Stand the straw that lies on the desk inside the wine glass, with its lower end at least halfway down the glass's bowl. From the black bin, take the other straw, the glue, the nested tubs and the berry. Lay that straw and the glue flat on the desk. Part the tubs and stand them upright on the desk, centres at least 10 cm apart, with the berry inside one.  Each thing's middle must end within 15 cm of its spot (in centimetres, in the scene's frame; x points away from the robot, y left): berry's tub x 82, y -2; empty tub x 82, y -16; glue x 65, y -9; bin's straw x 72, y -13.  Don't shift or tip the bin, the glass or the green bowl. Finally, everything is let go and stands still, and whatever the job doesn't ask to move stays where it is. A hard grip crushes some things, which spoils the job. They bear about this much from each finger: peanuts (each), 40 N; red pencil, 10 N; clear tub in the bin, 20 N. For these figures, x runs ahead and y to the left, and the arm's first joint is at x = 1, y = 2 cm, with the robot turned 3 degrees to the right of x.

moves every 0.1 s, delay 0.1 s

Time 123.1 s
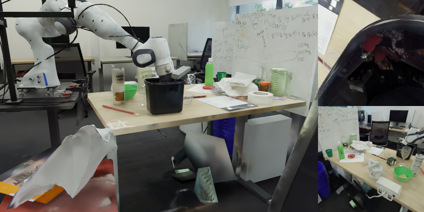C515 R517590558525597504450516415042e394480574

hold
hold
hold
R501499498
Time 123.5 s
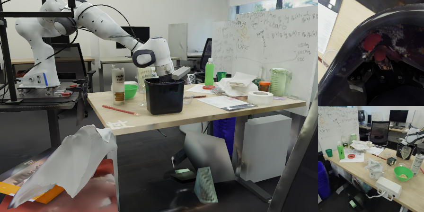C515 R517590558524597504450516415042e394481573

R501500497
R501500498
hold
hold
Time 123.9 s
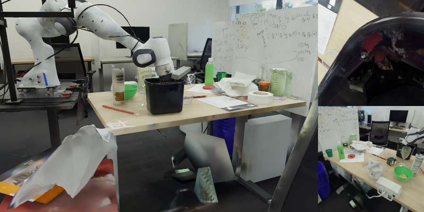C515 R517590558524597504450516415042e394481573

hold
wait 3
R501500500500500500460
R501500500500500500460
R501500500500500500461
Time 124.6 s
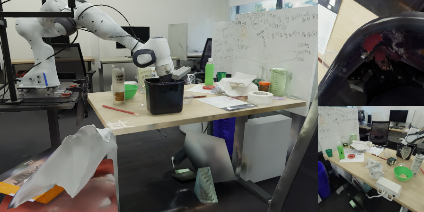C515 R517590558524597504450516415039e394481573

R500500500500500500462
R500500500500500500462
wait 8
R497497501500501500490
R494494501
R490488500500504502490
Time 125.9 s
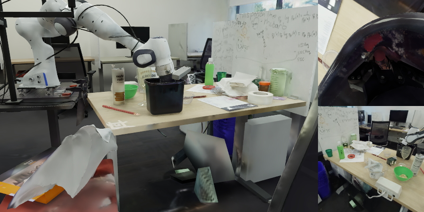C515 R517590558524597504449516415039e394481573

R486481499499505503490
R480471498499509507490
R474463497499513510490e490463499
R472455497499517513490e492460504
